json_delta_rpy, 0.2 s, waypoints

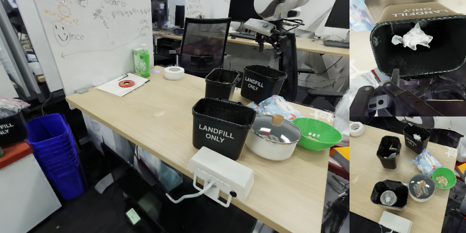R 679 -398 244, 2 -31 -95, 97 -23 10, 89. Camera 262 501 468, 65 -53 -54, -63 -78 1

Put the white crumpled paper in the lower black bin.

{"arm": {"position": {"x": 2.2, "y": -1.4, "z": -2.7}, "rotation": {"roll": -0.1, "pitch": -0.1, "yaw": 0.0}}}
